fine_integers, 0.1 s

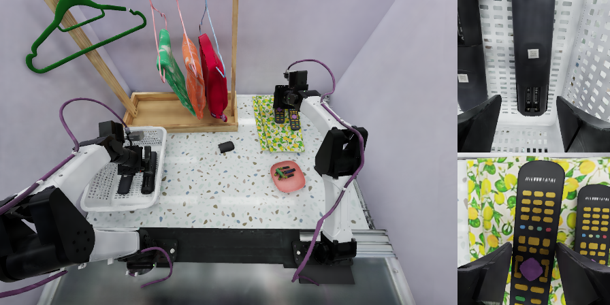R 639 -226 84, 74 4 -67, 3 -100 -3, 51. L 279 380 67, 28 3 -96, 12 -99 0, 69. Camera 29 26 703, 47 0 -88, 1 -100 0
63936,-22551,8362,-28327,-202,-12670,5108,27937,37985,6666,-30898,-1905,-4394,6868

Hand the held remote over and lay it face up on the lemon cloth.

63018,-23456,6127,-29115,-291,-11851,1067,27937,37988,6667,-30898,-1889,-4394,6798
